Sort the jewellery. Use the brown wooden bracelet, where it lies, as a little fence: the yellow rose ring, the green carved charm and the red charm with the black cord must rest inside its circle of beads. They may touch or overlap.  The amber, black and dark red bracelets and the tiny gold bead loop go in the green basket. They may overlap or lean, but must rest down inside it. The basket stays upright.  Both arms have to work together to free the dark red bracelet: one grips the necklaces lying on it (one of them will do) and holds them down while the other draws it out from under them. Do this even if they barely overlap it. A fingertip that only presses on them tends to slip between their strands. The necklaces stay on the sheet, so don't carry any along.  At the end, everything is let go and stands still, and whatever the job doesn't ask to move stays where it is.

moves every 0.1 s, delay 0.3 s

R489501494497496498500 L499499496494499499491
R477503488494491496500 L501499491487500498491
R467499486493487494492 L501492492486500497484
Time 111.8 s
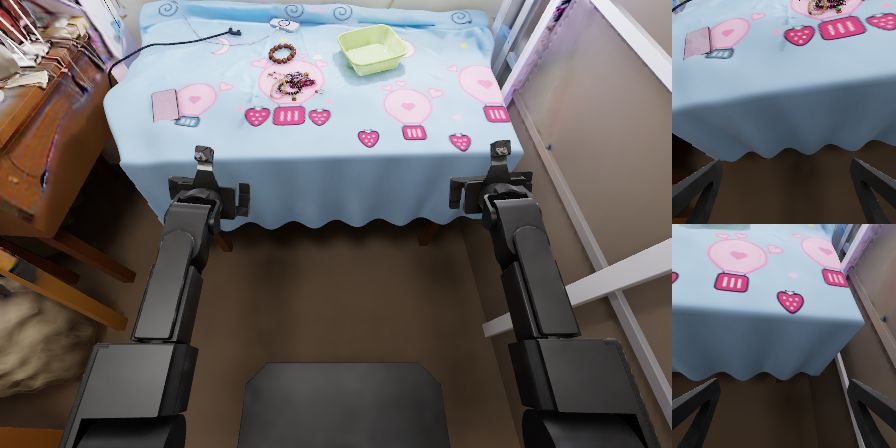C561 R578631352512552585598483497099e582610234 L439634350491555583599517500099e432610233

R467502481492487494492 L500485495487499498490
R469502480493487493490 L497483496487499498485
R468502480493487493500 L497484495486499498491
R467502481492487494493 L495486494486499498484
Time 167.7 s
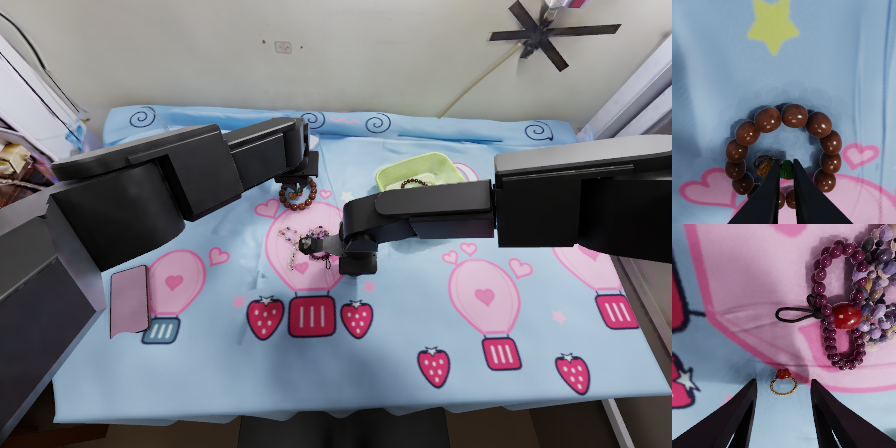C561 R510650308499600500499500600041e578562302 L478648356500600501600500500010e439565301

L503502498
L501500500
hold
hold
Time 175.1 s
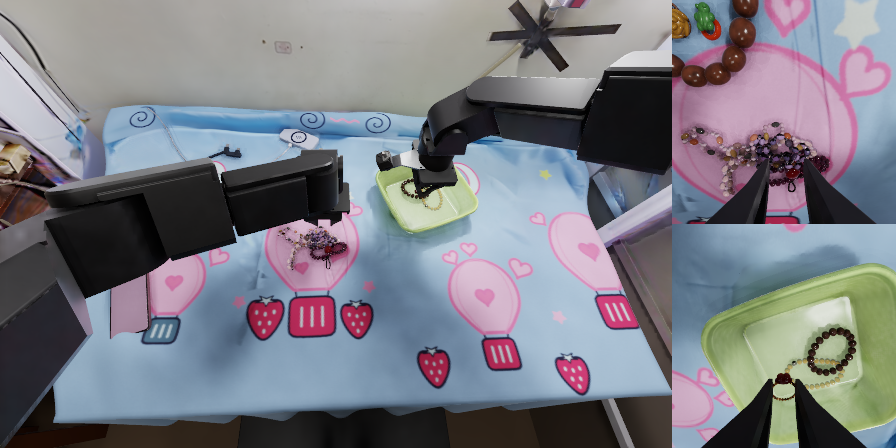C561 R545631342499600500498500600017e595541304 L495642329501600500600499500026e435571296

R495530492 L494506507
R497519495 L498502507
R499516496 L500503504
R497516496 L501504504
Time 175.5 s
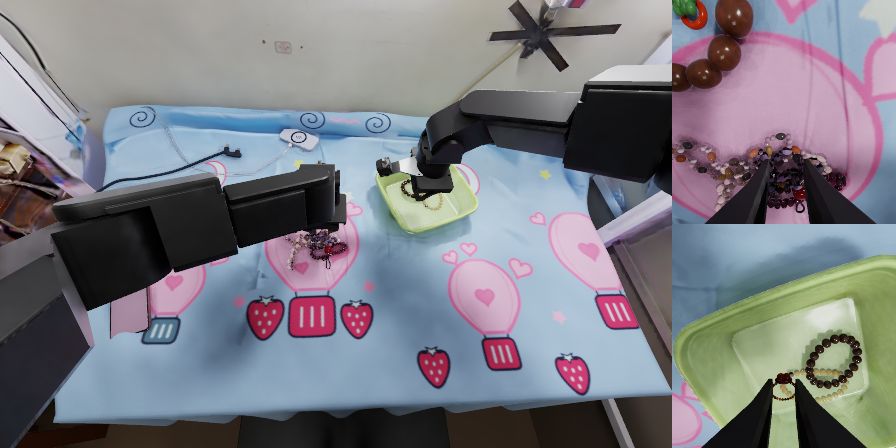C561 R545639343499600501498499600017e593544304 L492649328500600500600500500026e435574294

R496518494 L501504503
R496517493 L500503503
R497515495 L501503503
R498515495 L501504503
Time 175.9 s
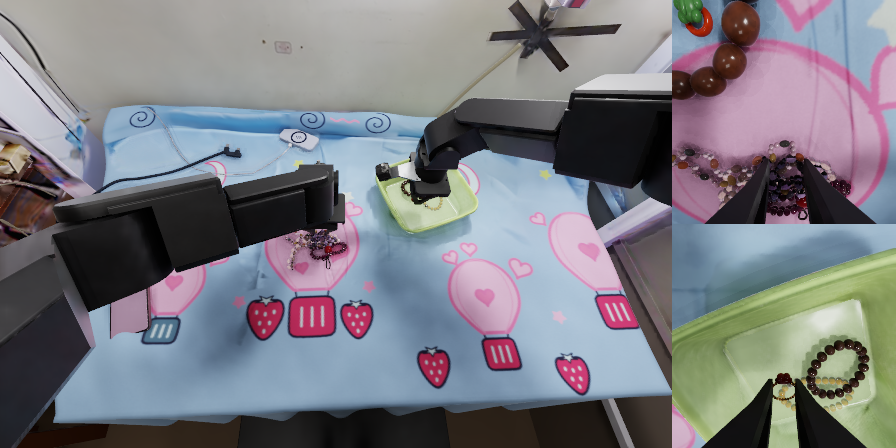C561 R546642343499600501499499600017e591546304 L492650329499600500600501500026e435574294

R497516495 L501505502
R496515493 L501504502
R497512494 L500503502
R497509494 L500502502
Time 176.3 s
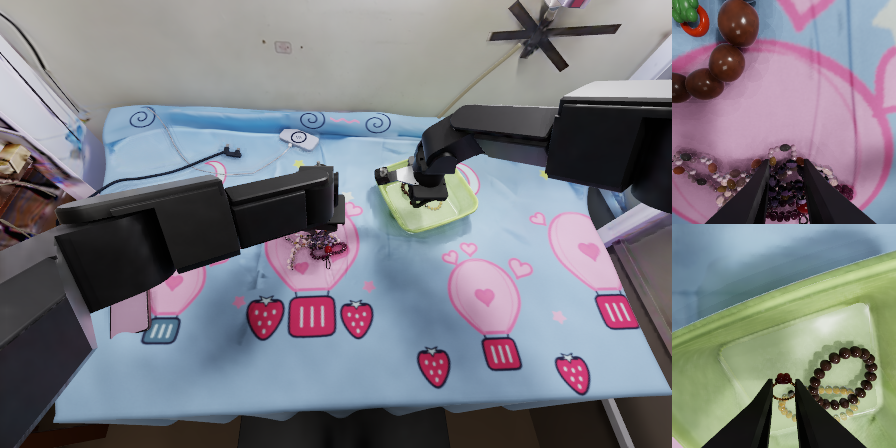C561 R546645344499600501499499600017e589547304 L492651329500600500600500500026e435575294

R497508495 L500502502
R496508494 L500502502
R496508494 L500502502
R496508494 L500502501
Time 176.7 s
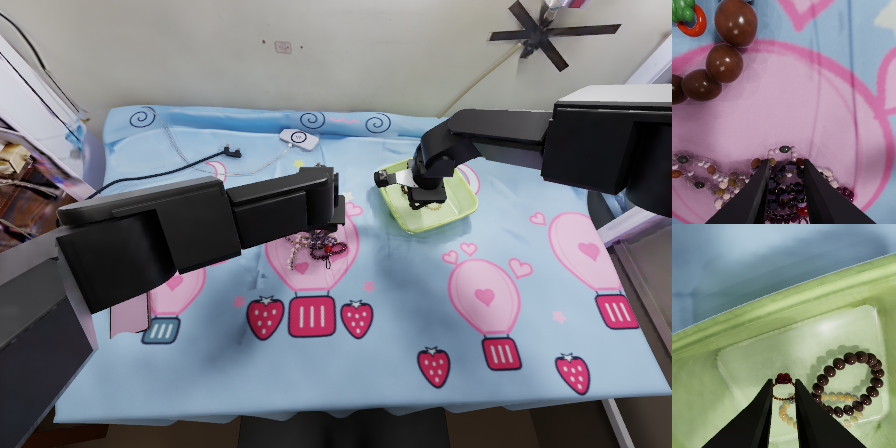C561 R546646344499600501499499600017e588548304 L492651329500600501600500500026e436575293

R496506495
R499502498
hold
R501500500500500500514 L500501500500500500474
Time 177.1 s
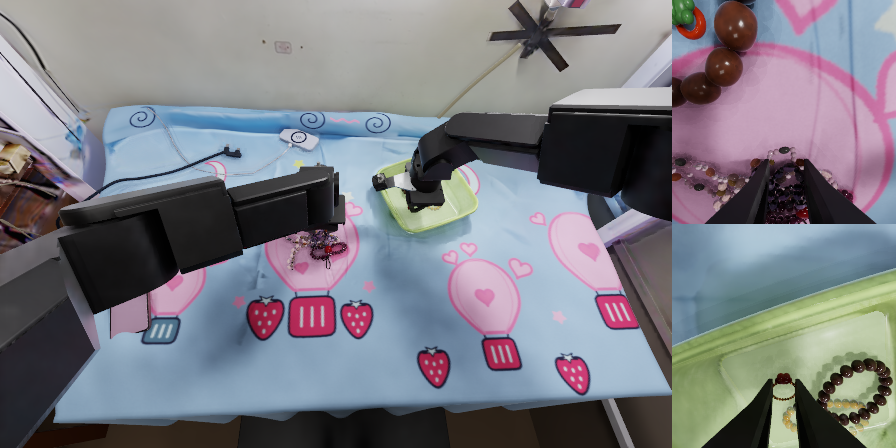C561 R545648342500600500498500600017e588549304 L492651329500600500600500501026e436575293

R501500500500500500512 L499501500500500500474
R501500500500500500509 L497501500500500500486
L497501500
L498501499
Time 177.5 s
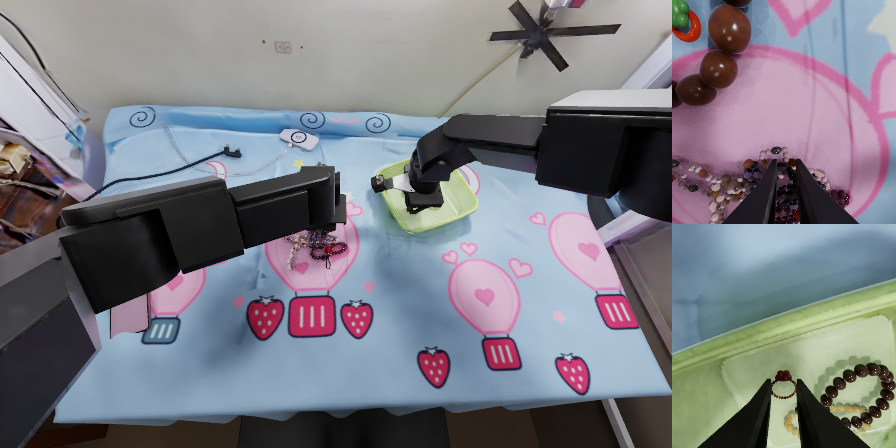C561 R545648342500600500498500600028e587549304 L493651329500600501600500501000e436575293

hold
hold
hold
hold
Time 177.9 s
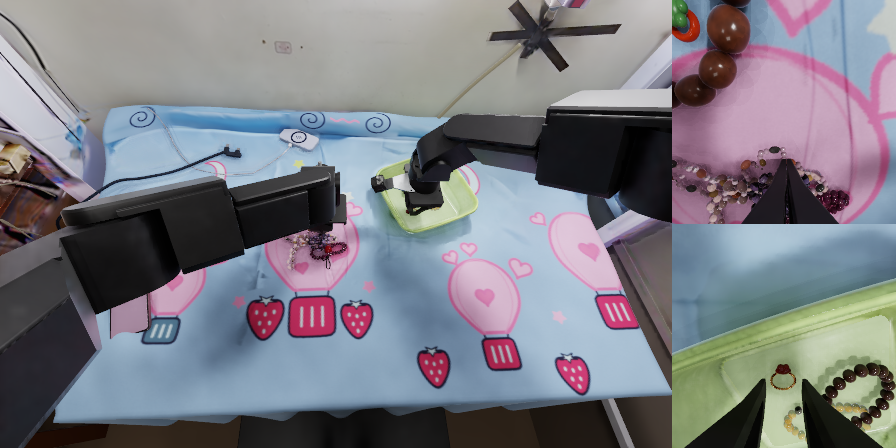C561 R545648342500600500498500600028e587549304 L493651329500600501600500501000e436575293

hold
hold
hold
hold
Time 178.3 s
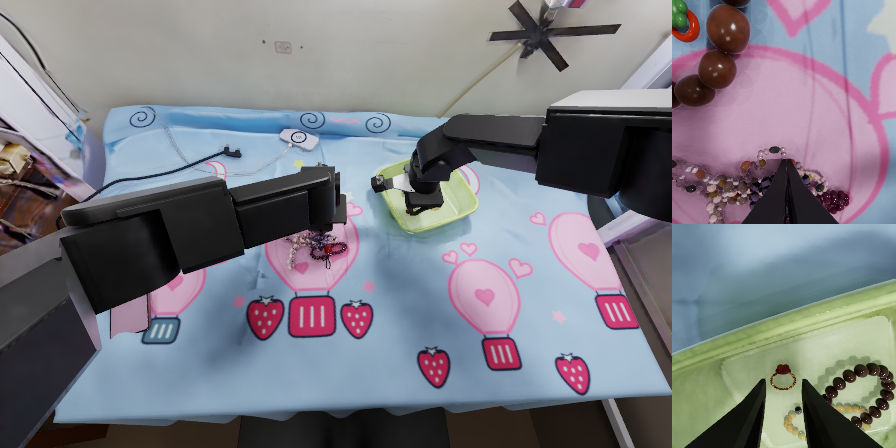C561 R545648342500600500498500600028e588549304 L493651329501600501600499501000e436575293

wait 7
R500487500
R500475500
R496463500
R497454506
R489460502502499508500
R481471494500497513500
R477484487498496516496
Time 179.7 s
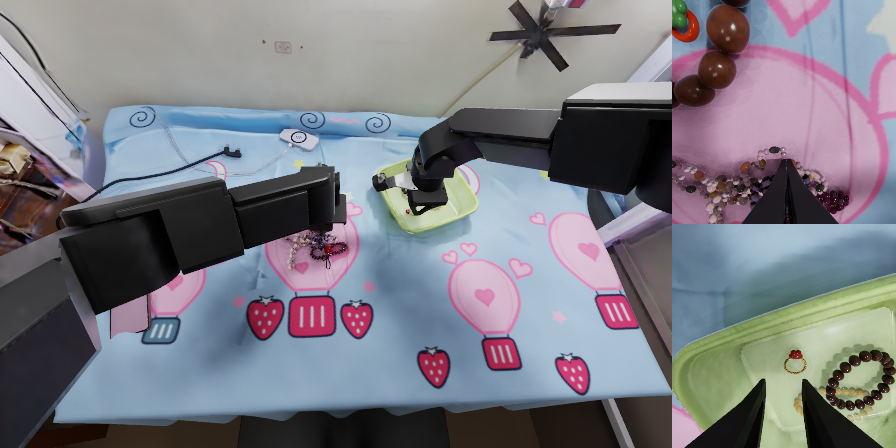C561 R545634338502600499498501600028e592541302 L493647327501600501600499501000e436571291

R472490485498495519500
R472493484498495519494
R475499480497495518500e510517489
R475501479497495518500e508519489
